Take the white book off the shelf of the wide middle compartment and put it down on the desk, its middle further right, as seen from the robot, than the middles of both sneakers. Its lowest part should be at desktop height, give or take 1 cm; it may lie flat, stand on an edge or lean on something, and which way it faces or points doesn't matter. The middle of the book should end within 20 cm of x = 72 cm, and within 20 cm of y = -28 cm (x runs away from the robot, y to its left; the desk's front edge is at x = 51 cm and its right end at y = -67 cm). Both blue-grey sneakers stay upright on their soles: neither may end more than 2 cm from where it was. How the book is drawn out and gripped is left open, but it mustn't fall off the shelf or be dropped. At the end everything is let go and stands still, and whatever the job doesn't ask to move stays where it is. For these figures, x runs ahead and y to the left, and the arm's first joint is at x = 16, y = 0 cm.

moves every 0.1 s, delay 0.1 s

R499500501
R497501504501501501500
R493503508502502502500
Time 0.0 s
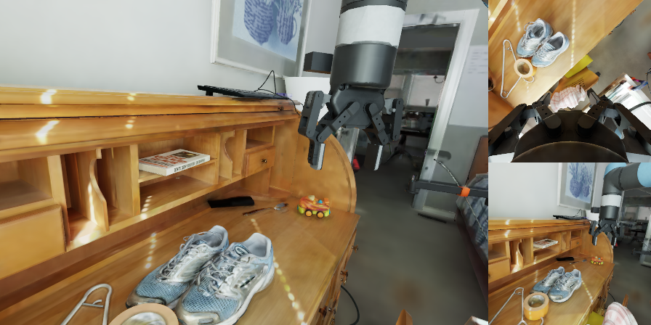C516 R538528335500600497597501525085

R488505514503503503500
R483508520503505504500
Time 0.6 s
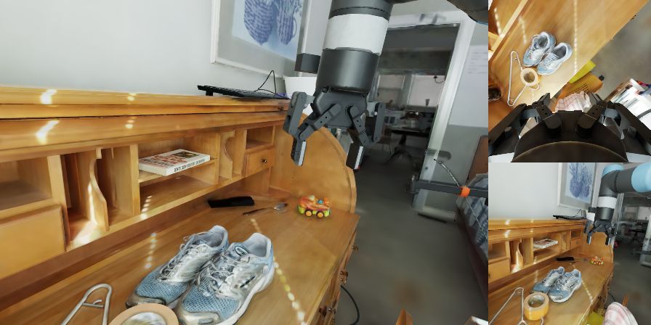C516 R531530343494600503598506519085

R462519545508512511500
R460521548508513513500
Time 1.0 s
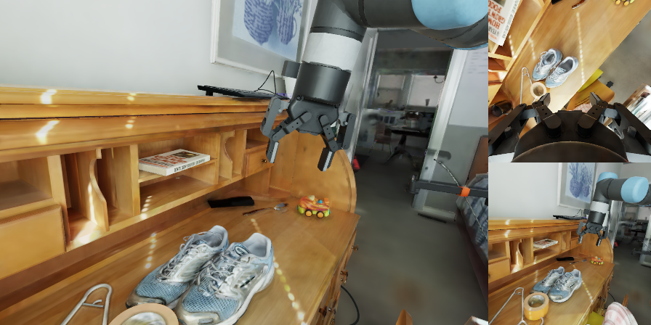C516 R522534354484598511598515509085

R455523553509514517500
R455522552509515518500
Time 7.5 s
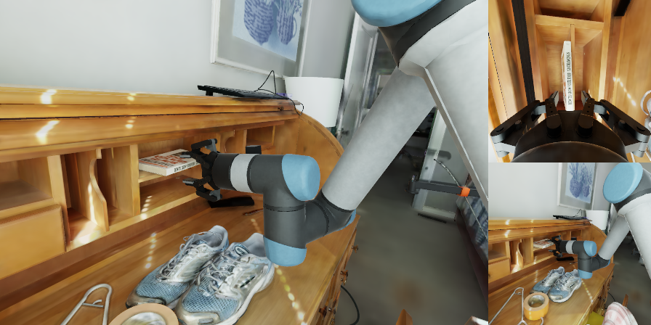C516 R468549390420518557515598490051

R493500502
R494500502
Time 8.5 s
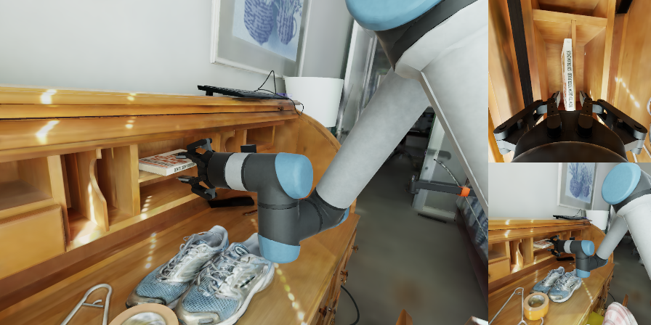C516 R465549392420518557515598489044

R494500502
R495500501
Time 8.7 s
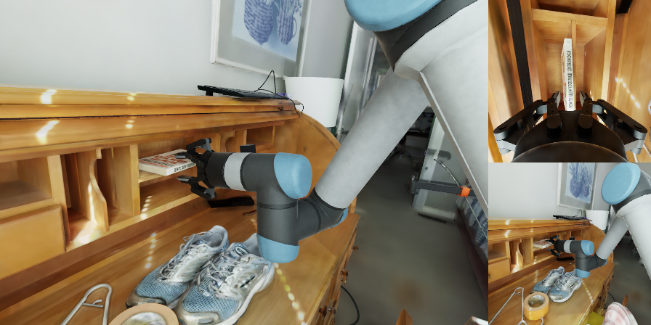C516 R465549392420518557515598489044

R496500501500499501460
R497499500500499501460
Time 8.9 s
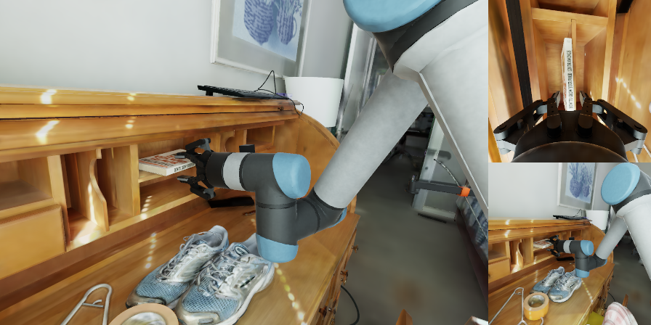C516 R465549392420518557515598489044

R497499500501499501460
R498499500
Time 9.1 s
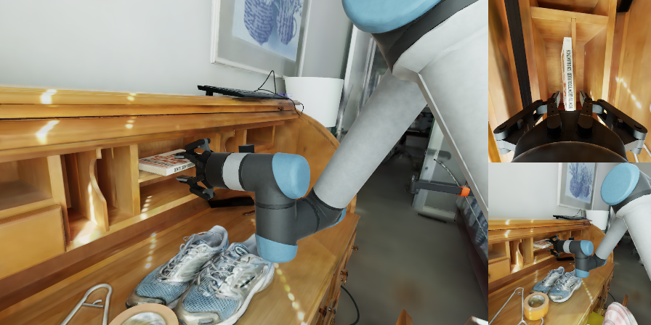C516 R464549392420518557514598489031

R498499501501500500469
R499499500500500500483
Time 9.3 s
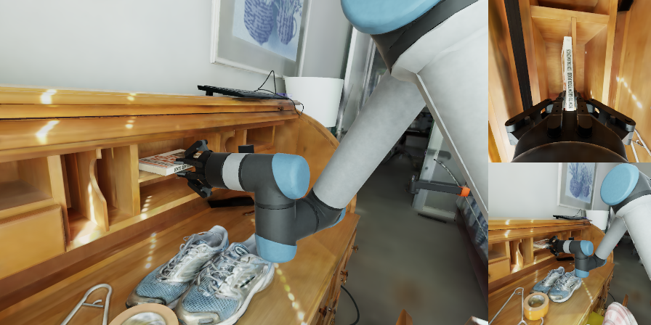C516 R464549392419517557514598490017

R499500500500500500483
R500500500500500500483
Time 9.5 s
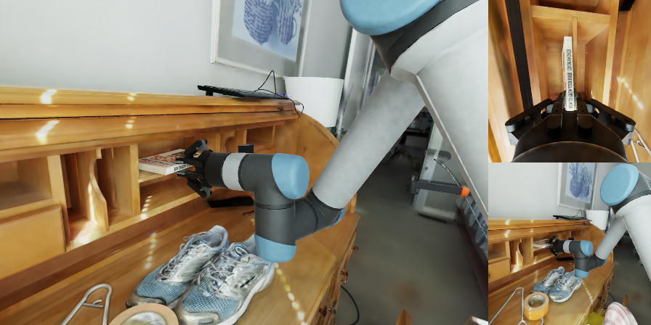C516 R464549393419517557514599490017

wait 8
R502497498
R504493497
R506490496
R507487495
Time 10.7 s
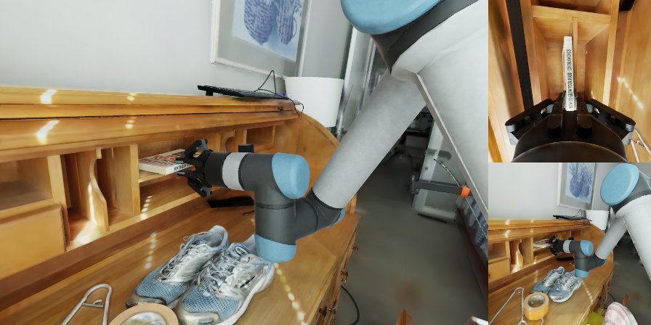C516 R464548392419517557514599490016

R509486495
R510486494
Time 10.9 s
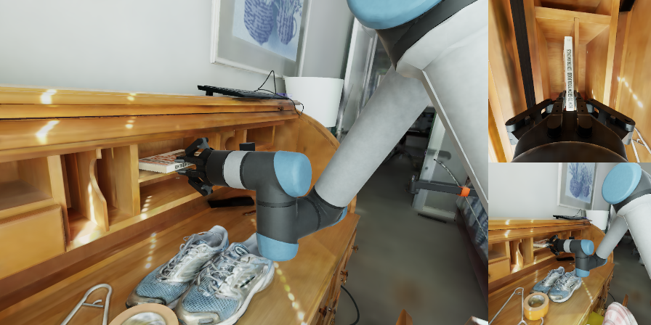C516 R465547391419517557514599490016

R513488493
R516490491
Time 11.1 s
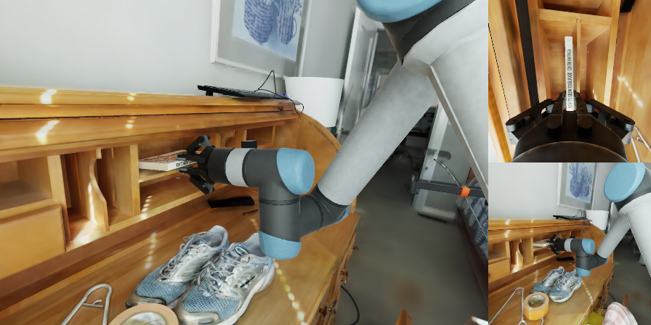C516 R466546391419517556514598490015

R518492490
R519493489
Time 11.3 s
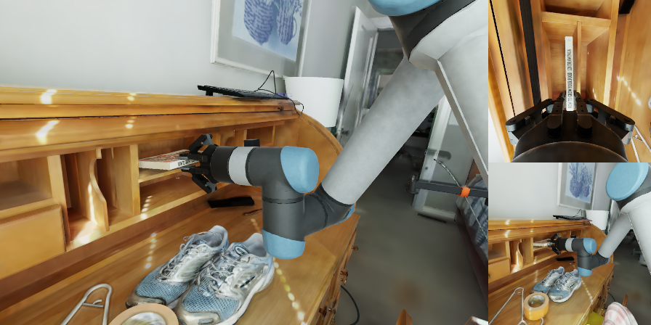C516 R468545389419518556514598490015

R520494488
R520494488
